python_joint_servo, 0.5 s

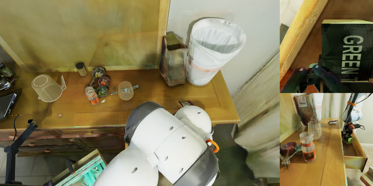R joints 9 40 -6 -127 9 166 -1, 510 13 -168, -3 -1 -100, 3 100 -1, 69. Camera 167 -7 820, 30 43 -85, 81 -58 -1
arm.servo_j([0.150, 0.701, -0.096, -2.215, 0.151, 2.899, -0.023])
arm.gripper.move(0.069)

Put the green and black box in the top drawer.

arm.servo_j([0.125, 0.788, -0.066, -2.152, 0.159, 2.951, -0.033])
arm.gripper.move(0.068)
